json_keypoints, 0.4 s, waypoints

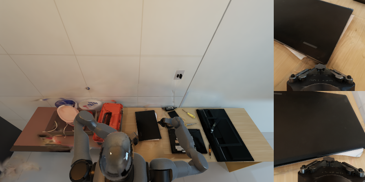R 535 -336 15, 41 42 -81, 91 -20 36, 0. L 345 -118 14, 33 -43 -84, -84 -54 -6, 0. Camera -126 -61 1269, 67 -3 -74, -2 -100 3
{"right": {"points": [485.7, -386.5, 112.7, 525.5, -334.0, 11.9, 543.7, -338.0, 19.0]}, "left": {"points": [304.9, -66.4, 114.3, 336.7, -123.3, 13.1, 353.4, -112.4, 14.2]}}

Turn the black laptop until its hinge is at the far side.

{"right": {"points": [497.6, -359.2, 118.2, 537.5, -305.8, 17.9, 555.8, -308.8, 25.6]}, "left": {"points": [296.7, -81.0, 118.1, 327.3, -141.7, 18.7, 344.3, -131.3, 19.6]}}
